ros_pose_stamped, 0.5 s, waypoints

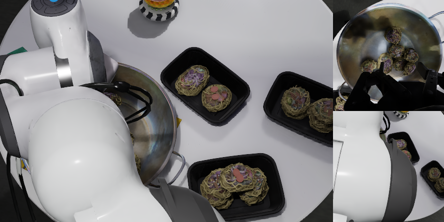R 671 -130 149, 2 4 -100, 97 -23 1, 80. Camera 141 -13 1105, 40 -25 -88, -53 -85 0
pose: {position: {x: 0.6706, y: -0.1301, z: 0.1494}, orientation: {x: -0.785, y: -0.619, z: -0.020, w: 0.008}}
gripper: {position: 0.0799}

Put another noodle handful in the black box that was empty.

pose: {position: {x: 0.6762, y: -0.0753, z: 0.0534}, orientation: {x: -0.749, y: -0.659, z: -0.063, w: 0.023}}
gripper: {position: 0.0880}
